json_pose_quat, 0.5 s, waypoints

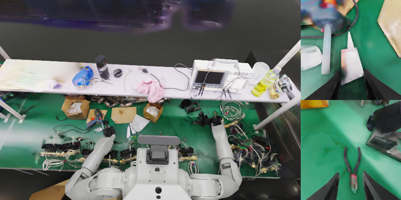R 620 -394 105, 46 58 -67, 79 -62 1, 40. L 519 427 16, 60 31 -74, 43 -90 -3, 38. Camera -96 46 1502, 55 0 -84, 4 -100 3
{"right": {"position": [0.620, -0.394, 0.105], "rotation": [0.176, -0.820, -0.401, -0.369], "gripper": 0.040}, "left": {"position": [0.519, 0.427, 0.016], "rotation": [0.091, -0.911, -0.200, -0.349], "gripper": 0.038}}

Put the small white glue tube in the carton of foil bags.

{"right": {"gripper": 0.041}, "left": {"position": [0.579, 0.266, 0.107], "rotation": [0.023, -0.935, 0.033, -0.352], "gripper": 0.000}}
